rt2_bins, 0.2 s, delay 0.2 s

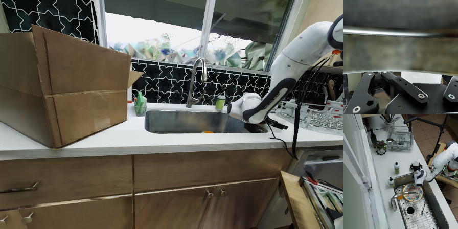R 436 194 271, 48 -85 -20, 87 49 0, 88. Camera -515 418 510, 81 49 -33, 54 -83 10

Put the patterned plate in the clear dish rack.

0 127 130 129 128 128 128 0
